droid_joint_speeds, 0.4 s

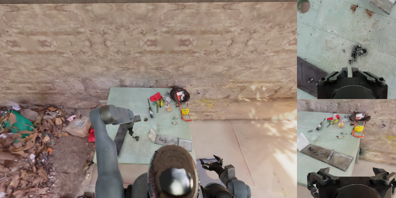R joints -118 72 69 135 26 -29 -30, 292 -326 176, 77 23 -59, 25 -97 -4, 103. L joints -48 -76 135 -77 -90 21 28, 523 221 43, 1 1 -100, -95 -32 -1, 11. Camera -84 56 1256, 64 1 -77, 1 -100 -1

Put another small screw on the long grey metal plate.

[0.00, 0.00, 0.00, 0.00, 0.00, 0.00, 0.00, 0.00, 0.00, 0.03, -0.04, 0.00, 0.04, 0.03, 0.00, 0.90]
